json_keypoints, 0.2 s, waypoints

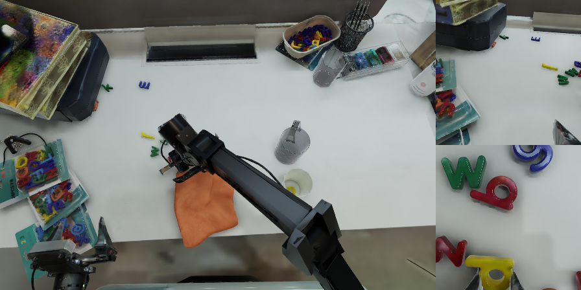R 425 78 25, 33 20 -92, 51 -86 0, 21. L 241 306 117, 98 3 -20, 3 -100 3, 88. Camera 158 11 755, 37 -3 -93, -6 -100 0
{"right": {"points": [385.4, 54.3, 136.0, 414.3, 95.9, 25.3, 435.4, 60.6, 25.2]}, "left": {"points": [123.3, 302.6, 140.9, 242.7, 252.2, 118.3, 239.0, 359.9, 115.2]}}

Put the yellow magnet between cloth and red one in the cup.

{"right": {"points": [384.3, 54.7, 162.0, 415.3, 94.7, 51.7, 433.9, 63.6, 51.5]}, "left": {"points": [123.3, 302.6, 141.1, 242.7, 252.2, 118.5, 239.0, 359.9, 115.4]}}
